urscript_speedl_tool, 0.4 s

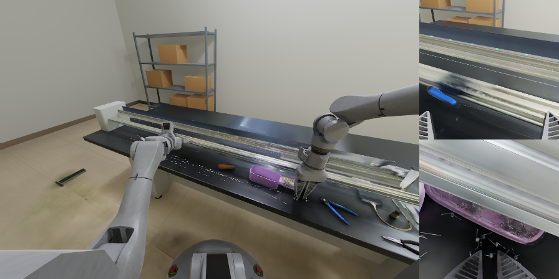R 394 556 462, 0 100 0, 100 0 -9, 12. L -189 434 754, 1 42 91, 100 0 -1, 119. Base. Camera 574, 0 50 87, 100 1 0

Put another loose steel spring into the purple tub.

speedl(in_tool([0.001, 0.001, 0.010, 0.00, -0.01, 0.00]), a=5) # right
rq_move(230) # right
speedl(in_tool([0.000, 0.000, 0.000, 0.00, 0.00, 0.00]), a=5) # left
rq_move(3) # left
set_base([0.000, 0.000, 0.000])
